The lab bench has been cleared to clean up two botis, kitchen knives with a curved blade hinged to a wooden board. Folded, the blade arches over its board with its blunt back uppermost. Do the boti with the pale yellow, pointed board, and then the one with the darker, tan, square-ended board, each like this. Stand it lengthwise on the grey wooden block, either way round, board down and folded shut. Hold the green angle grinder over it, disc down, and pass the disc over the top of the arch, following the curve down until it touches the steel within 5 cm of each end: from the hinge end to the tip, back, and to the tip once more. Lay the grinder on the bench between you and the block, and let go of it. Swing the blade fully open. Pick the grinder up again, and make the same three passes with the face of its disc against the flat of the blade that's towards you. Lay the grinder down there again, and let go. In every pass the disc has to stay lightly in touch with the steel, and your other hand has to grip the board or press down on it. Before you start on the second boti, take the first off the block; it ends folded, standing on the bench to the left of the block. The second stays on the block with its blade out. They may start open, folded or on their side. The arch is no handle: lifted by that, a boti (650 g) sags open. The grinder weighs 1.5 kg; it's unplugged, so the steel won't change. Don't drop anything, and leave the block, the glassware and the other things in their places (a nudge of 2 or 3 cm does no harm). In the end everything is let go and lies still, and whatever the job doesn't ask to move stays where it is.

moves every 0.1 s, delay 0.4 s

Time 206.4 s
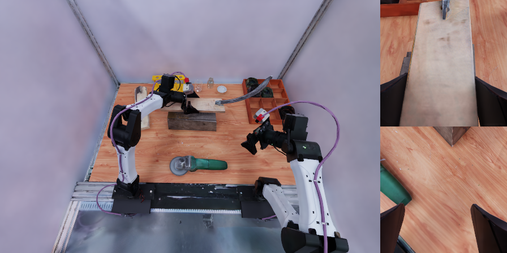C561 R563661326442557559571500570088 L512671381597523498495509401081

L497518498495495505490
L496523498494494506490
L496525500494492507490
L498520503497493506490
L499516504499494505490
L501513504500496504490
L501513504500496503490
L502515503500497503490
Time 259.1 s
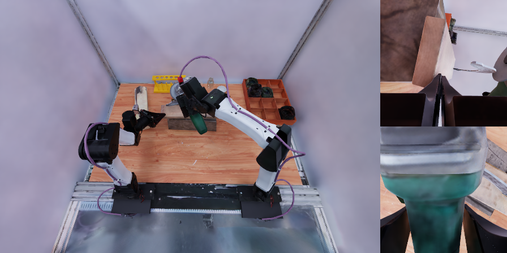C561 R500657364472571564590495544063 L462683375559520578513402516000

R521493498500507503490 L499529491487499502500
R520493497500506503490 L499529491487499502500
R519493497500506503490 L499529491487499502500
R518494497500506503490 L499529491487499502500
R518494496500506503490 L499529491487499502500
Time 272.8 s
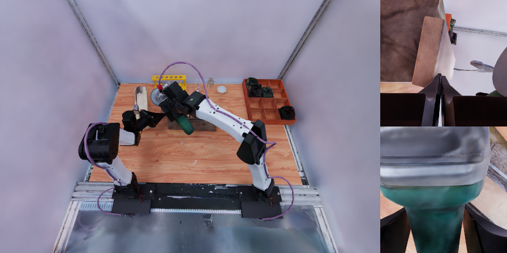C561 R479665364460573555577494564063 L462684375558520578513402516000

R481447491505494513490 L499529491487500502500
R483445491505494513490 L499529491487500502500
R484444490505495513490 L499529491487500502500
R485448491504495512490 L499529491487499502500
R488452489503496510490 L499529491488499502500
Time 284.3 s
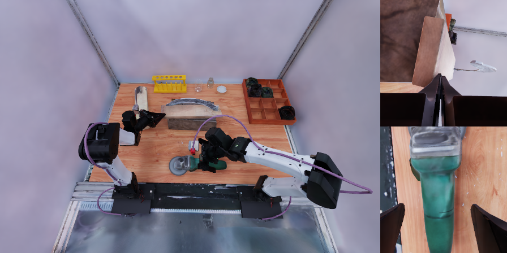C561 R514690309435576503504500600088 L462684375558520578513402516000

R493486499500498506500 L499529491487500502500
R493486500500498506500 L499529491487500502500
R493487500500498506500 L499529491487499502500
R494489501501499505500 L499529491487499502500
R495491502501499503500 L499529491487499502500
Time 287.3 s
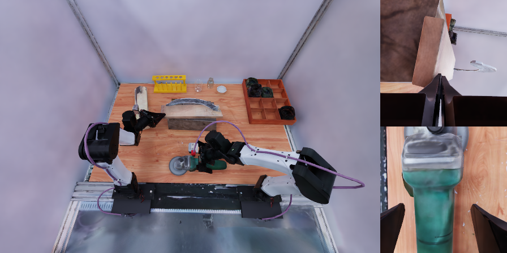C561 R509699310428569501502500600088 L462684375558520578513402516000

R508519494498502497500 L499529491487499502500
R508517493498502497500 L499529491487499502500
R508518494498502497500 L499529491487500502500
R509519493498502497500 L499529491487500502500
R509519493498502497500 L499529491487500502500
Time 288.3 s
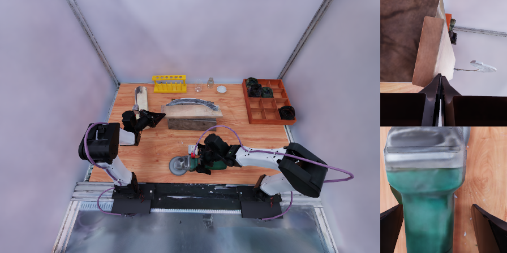C561 R508707311427568503502499600088 L462684375558520578513402516000

R509511493498501497500 L499529491487500502500
R507509494498501497500 L499529491487500502500
R503504496 L499529491487499502500
L499529491487499502500
R498498500 L499529491487500502500
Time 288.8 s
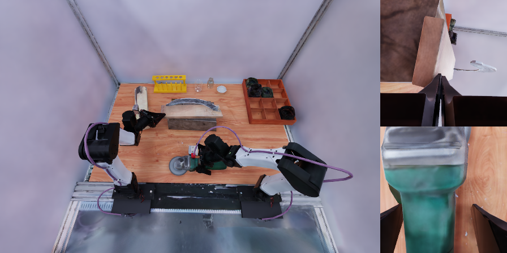C561 R509708310427569503503499600088 L462684375558520578513402516000

R499498500 L499529491487500502500
R499498501 L499529491487500502500
R499498501 L499529491487499502500
R499498501 L499529491487499502500
R499498501 L499529491487499502500
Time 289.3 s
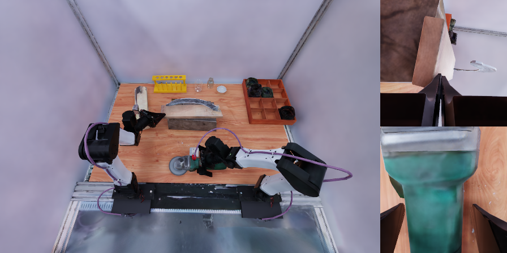C561 R511710309429570502504501600088 L462684375558520578513402516000

R499498501 L499529491487500502500
R499498501 L499529491487500502500
R499498501 L499529491487500502500
R499498501 L499529491487500502500
R499498501 L499529491487499502500
R499498501 L499529491487499502500
R499498501 L499529491487499502500
R499498501 L499529491487500502500
R499498501 L499529491487500502500
L499529491487500502500
R499499501500500501460 L499529491487499502500
R500499500500500501460 L499529491487499502500
R500500500500500500460 L499529491487499502500
R500500501501500500460 L499529491487500502500
R500500501501500500460 L499529491487500502500
R500500501501500500460 L499529491488500502500
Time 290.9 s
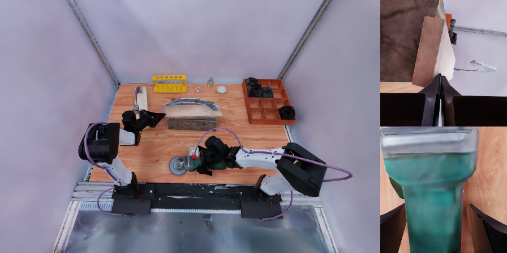C561 R511710309429570502504501600070 L462684375558520578513402516000

L499529491487499502500
L499529491487499502500
R490484506503499506490 L499529491487499502500
R481468510506498511490 L499529491487500502500
R473445514509497516490 L499529491487500502500
R465421516512496521490 L499529491487500502500
R464422517512496522490 L499529491487500502500
R459425519513496525490 L499529491487499502500
R453428522514495527490 L499529491487499502500
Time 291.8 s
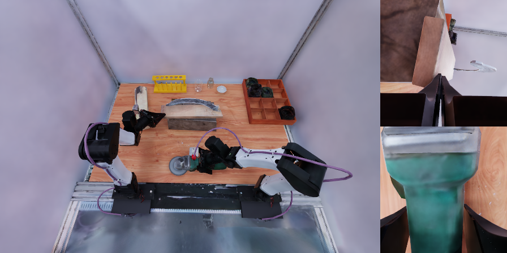C561 R511710308429571502504501600063 L462684375558520578513402516000

R450430523514495528490 L499529491487499502500
R449429524515495529490 L499529491487500502500
R447428525515495530490 L499529491487500502500
R448429524515495530490 L499529491487500502500
R452436522514495528490 L499529491487500502500
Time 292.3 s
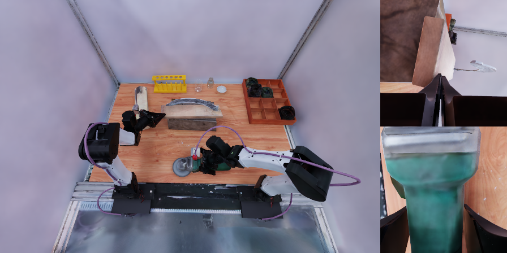C561 R515708306435576500505504600063 L462684375558520578513402516000

R454423518514494528490 L499529491487499502500
R463438513511494524490 L499529491487499502500
R467428512512495523490 L499529491487499502500
R480428507508497515490 L499529491487500502500
R491426504504499507490 L499529491487500502500
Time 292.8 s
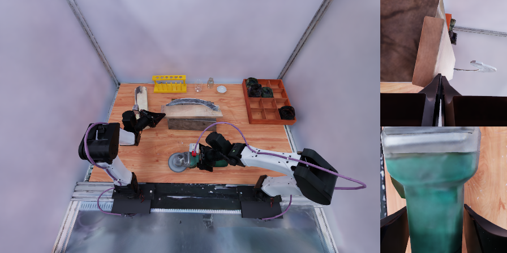C561 R509698310427568504504498600063 L462684375558520578513402516000

R499440501501500501490 L499529491487500502500
R502457500500501498490 L499529491487500502500
R504479500499501497490 L499529491487499502500
R506500500498501494490 L499529491487499502500
R505508501498502494490 L499529491487499502500
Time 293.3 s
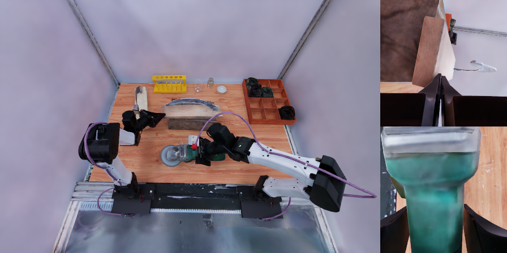C561 R505677311420560505502494600063 L462684375558520578513402516000

R501506504500502496490 L499529491487500502500
R496501509502502498490 L499529491487500502500
R493498512504502500490 L499529491487500502500
R491497514504503500490 L499529491487500502500
R489497515505502502490 L499529491487499502500
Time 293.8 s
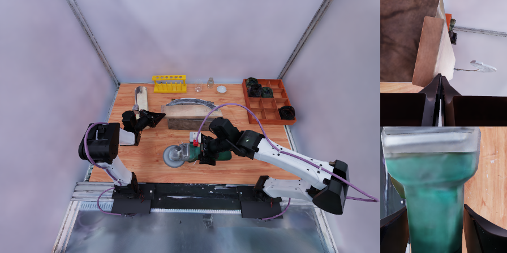C561 R510671307426567500502501600063 L462684375558520578513402516000

R488498515505502502490 L499529491487499502500
R487499515505502503490 L499529491487499502500
R487499515505502503490 L499529491487500502500
R487498515505502503490 L499529491487500502500
R487498515505502503490 L499529491487500502500
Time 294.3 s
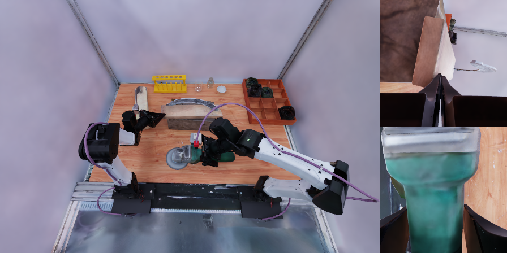C561 R512672306429570499502504600063 L462684375558520578513402516000

R487497513505501504490 L499529491488500502500
R488494511505501505490 L499529491487499502500
R490492508505500505490 L499529491487499502500
R492492505504500505490 L499529491487499502500
R494493503503500504490 L499529491487500502500
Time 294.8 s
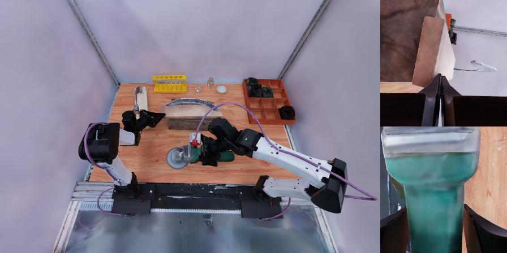C561 R512673307431572500504503600063 L462684375558520578513402516000

R495494503502500503490 L499529491487500502500
R495495502502499503490 L499528491488500502500
R495495502502499503490 L499529491487500502500
R496483511502505503490 L499529491487499502500
R496471520503511504490 L499529491487499502500
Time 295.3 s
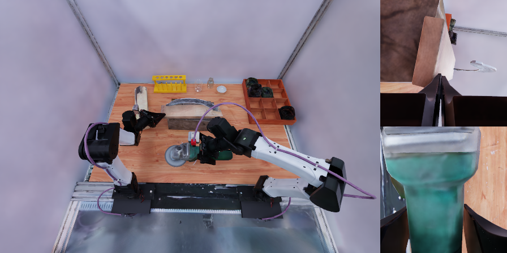C561 R510673309429571503504501600063 L462684375558520578513402516000

R497455532503519504490 L499529491487499502500
R499446541503525504490 L499529491487500502500
R502446546502529503490 L499529491487500502500
R506452549501533501490 L499529491487500502500
R510463548499534499490 L499529491488500502500
R513471546498535498490 L499529491487499502500
R514478545498535498490 L499529491487499502500
R515480546499536499490 L499529491487499502500
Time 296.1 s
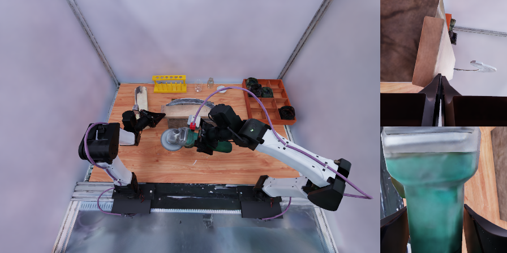C561 R507654318426565519522497597063 L462684375558520578513402516000

R515483547500537500490 L499529491487500502500
R515484548502538500490 L499529491487500502500
R516487548503539500490 L499529491487500502500
R517490548504539500490 L499529491487500502500
R519493547504539499490 L499529491487499502500
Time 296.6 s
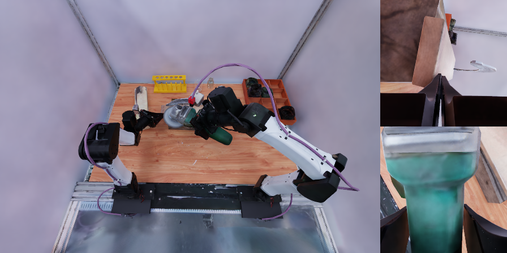C561 R508642331437567539552500585063 L462684375558520578513402516000

R522495547504540499490 L499529491487499502500
R523496547505539498490 L499529491487499502500
R525497548506538497490 L499529491487500502500
R525496540507531497490 L499529491487500502500
R526498537508526496490 L499529491487500502500
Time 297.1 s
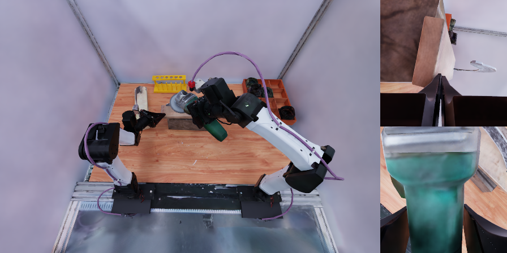C561 R509640341452569554576502564063 L462684375558520578513402516000

R526499533509522496490 L499529491487500502500
R525498532509520496490 L499529491487499502500
R524498531509519495490 L499529491487499502500
R522498531510517495490 L499529491487499502500
R521497531511516495490 L499529491487500502500
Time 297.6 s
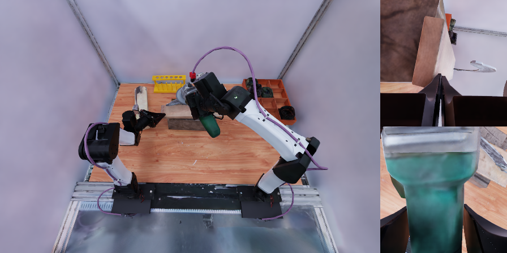C561 R509642350466571561590504544063 L462684375558520578513402516000

R521496531511514496490 L499529491487500502500
R520495532512514497490 L499529491487500502500
R520496533512514497490 L499529491488500502500
R519497531511513496490 L499529491487499502500
R518499527510512495490 L499529491487499502500
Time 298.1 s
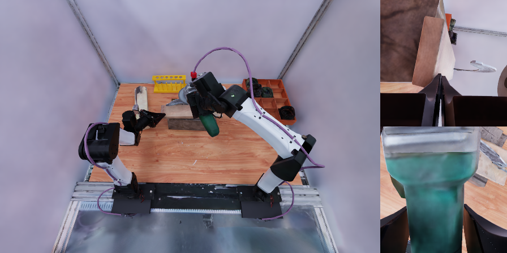C561 R510644352470573562592503540063 L462684375558520578513402516000

R518500524510512495490 L499529491487499502500
R518499523510512495490 L499529491487500502500
R518497522510512495490 L499529491487500502500
R518497522510512495490 L499529491487500502500
R518498522510512495490 L499529491487500502500
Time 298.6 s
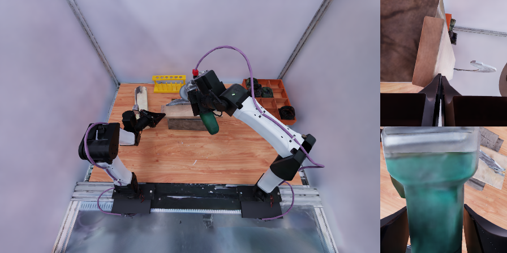C561 R511644355471572563592504538063 L462684375558520578513402516000

R517498521509511495490 L499529491487499502500
R514496518509510496490 L499529491487499502500
R510492515509508498490 L499529491487499502500
R505490513508506499490 L499529491487500502500
R501489511507504501490 L499529491487500502500
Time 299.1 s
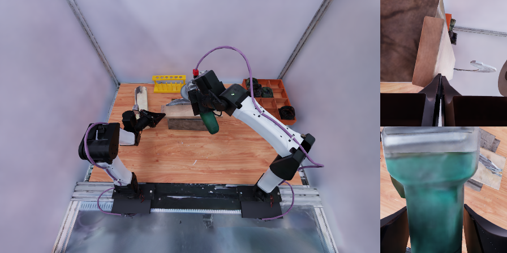C561 R512645356473571565593502536063 L462684375558520578513402516000

R499489509507503502490 L499529491487500502500
R497489508506502502490 L499529491487500502500
R496490507505501503490 L499529491487499502500
R495490507505500504490 L499529491487499502500
R494490506504500504490 L499529491487499502500
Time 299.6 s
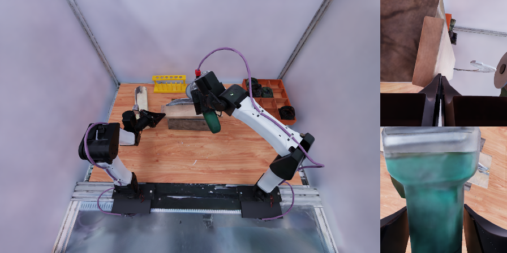C561 R516646359481571568595497530063 L462684375558520578513402516000

R493490505504500504490 L499529491487500502500
R497492506504501504490 L499529491487500502500
R502494507503503504490 L499529491487500502500
R505496508503505504490 L499529491487500502500
R507497507503506505490 L499529491487499502500
R510499507502507505490 L499529491487499502500
R513498507502508505490 L499529491487499502500
R513494506503508505490 L499529491488500502500
R513491506504508506490 L499529491487500502500
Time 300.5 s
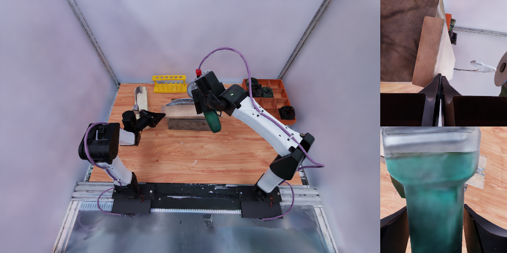C561 R517646360484570570596495528063 L462684375558520578513402516000

R513491504504507506490 L499529491487500502500
R513491504504507506490 L499529491487500502500
R511489503504506506490 L499529491487499502500
R511489503504506505490 L499529491487499502500
R511490502504506505490 L499529491487499502500
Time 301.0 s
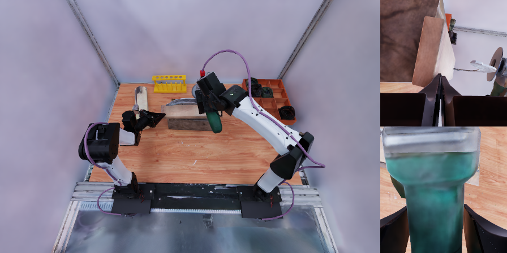C561 R521650361489572569598495521063 L462684375558520578513402516000

R512492501504507504490 L499529491487500502500
R514493500504507504490 L499528491488500502500
R515494500504507504490 L499529491487500502500
R516494500505507504490 L499529491487500502500
R516494501505508504490 L499529491487499502500
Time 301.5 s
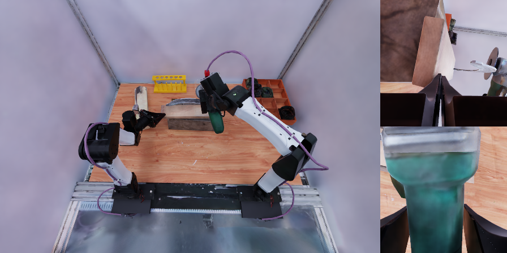C561 R525651362492572569599496516063 L462684375558520578513402516000

R515493501505508503490 L499529491487499502500
R515493502505508503490 L499529491487499502500
R514494502505508503490 L499529491487500502500
R515496502504508503490 L499529491487500502500
R515496502504507503490 L499529491487500502500
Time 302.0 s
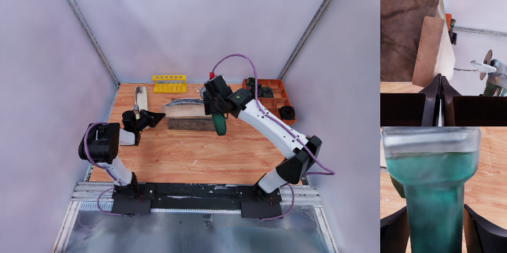C561 R530653360496573569599496510063 L462684375558520578513402516000

R515497502504507502490 L499529491487500502500
R514498502504507502490 L499529491487499502500
R514499501504507502490 L499529491487499502500
R514500501504507502490 L499529491487499502500
R514501501504507502490 L499529491487500502500
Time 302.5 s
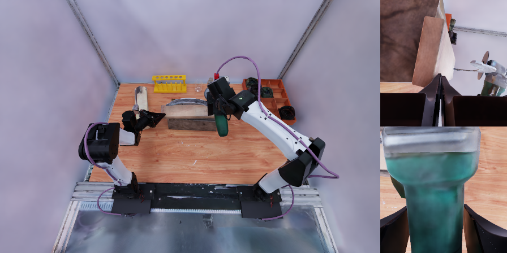C561 R533655360499572569600497505063 L462684375558520578513402516000

R515501501504507502490 L499529491487500502500
R515500502505507501490 L499529491488500502500
R515500502505507501490 L499529491487500502500
R515500503505507501490 L499529491487499502500
R515501503504508501490 L499529491487499502500
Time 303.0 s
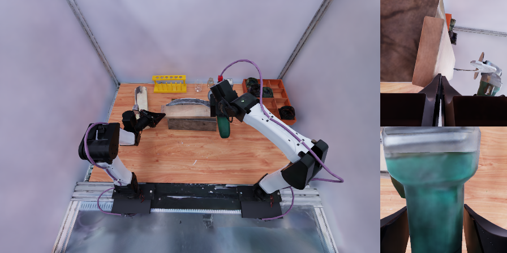C561 R537657359502572569600497500063 L462684375558520578513402516000

R514501503504507501490 L499529491487499502500
R510502502503505501490 L499529491487500502500
R506504500503503501490 L499529491487500502500
R502505499502501501490 L499529491487500502500
R500507499501500501490 L499529491487500502500
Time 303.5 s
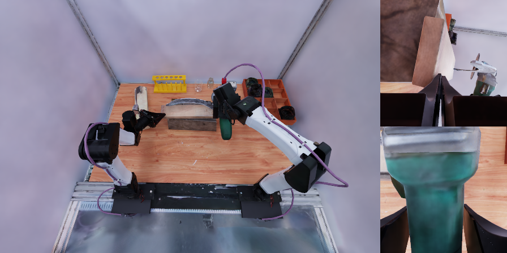C561 R541660359505572569600497496063 L462684375558520578513402516000

R498507498500499501490 L499529491488499502500
R496508498 L499529491487499502500
R495509497500497502490 L499529491487499502500
R494510496499497502490 L499529491487500502500
R493511495498496502490 L499529491487500502500
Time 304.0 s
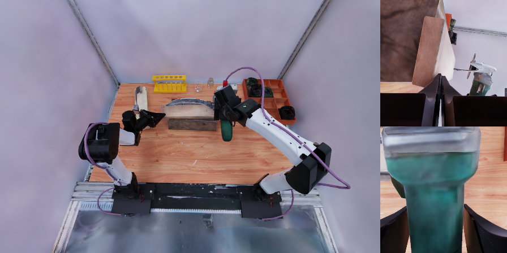C561 R542663358506572569600496495063 L462684375558520578513402516000

R492508495498496502490 L499529491487500502500
R489505495498495502490 L499529491487500502500
R487502496498493502490 L499529491487499502500
R484499496497493502490 L499529491487499502500
R482496496497492502490 L499529491487499502500
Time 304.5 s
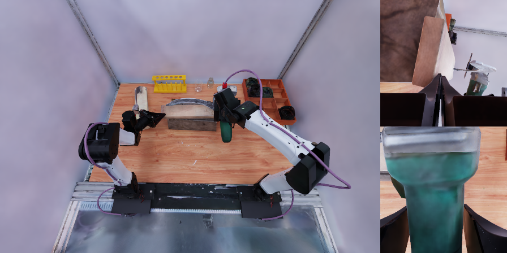C561 R542666358506572569600496494063 L462684375559520578513402516000

R479494497497491502490 L499529491487500502500
R476492497497489502490 L499529491487500502500
R473490497497488502490 L499529491487500502500
R471490498497488502490 L499529491487499502500
R472492499496489502490 L499529491487499502500
R473494499496489501490 L499529491487499502500
R476496499495490500490 L499529491487500502500
R477496499495490500490 L499529491487500502500
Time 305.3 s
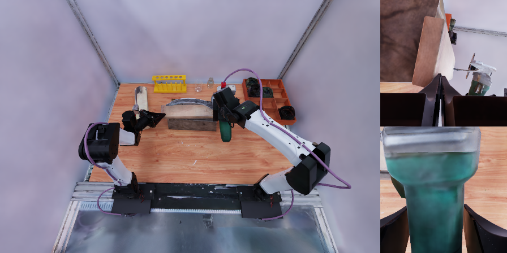C561 R540664358504572570600497498063 L462684375559520578513402516000

R476496498495490500490 L499529491487500502500
R474497498495490501490 L499529491487499502500
R473497498496489501490 L499529491487499502500
R472498498495489501490 L499529491487499502500
R471499498495488501490 L499529491487500502500
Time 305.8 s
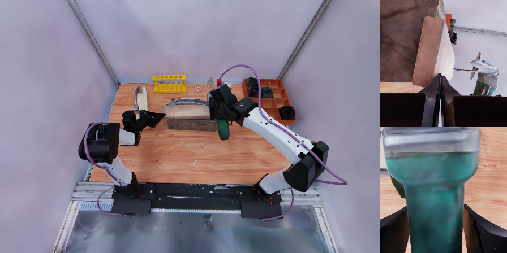C561 R535660359499571570600497504063 L462684375558520578513402516000

R470500498495488501490 L499529491487500502500
R469500497495487501490 L499529491487500502500
R470500496495487501490 L499529491487500502500
R470501496495487501490 L499529491487499502500
R472501496495488501490 L499529491487499502500
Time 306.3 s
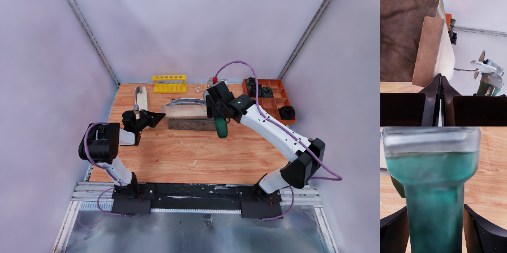C561 R532658360497571570600496509063 L462684375558520579513402516000

R472502497495488502490 L499529491487499502500
R471502497495488502490 L499529491487500502500
R470502497495488502490 L499529491487500502500
R468502497495487502490 L499529491487500502500
R467502497496487503490 L499529491487500502500
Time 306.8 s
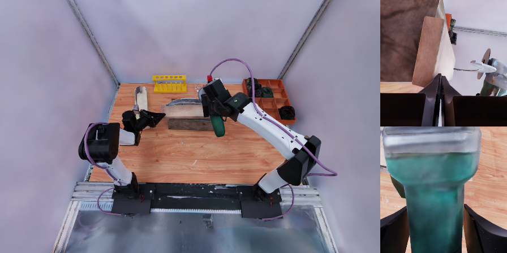C561 R527656361492571570599496515063 L462684375558520579513402516000

R467503497496487503490 L499529491487499502500
R467503496496487503490 L499529491487499502500
R466502498496487503490 L499529491487499502500
R465502499496487504490 L499529491487500502500
R466501499497487504490 L499529491487500502500
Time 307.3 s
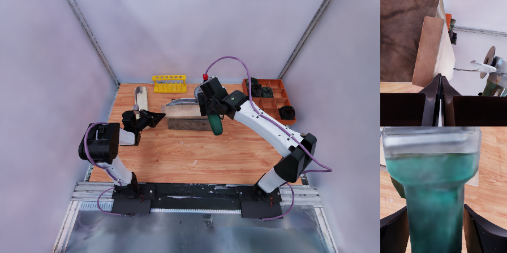C561 R523655362489571570598496520063 L462684375558520579513402516000

R468501498497488504490 L499529491487500502500
R468501498497488504490 L499529491487500502500
R466502498497487504490 L499529491487499502500
R464502498497487504490 L499529491487499502500
R464502497497487504490 L499529491487499502500
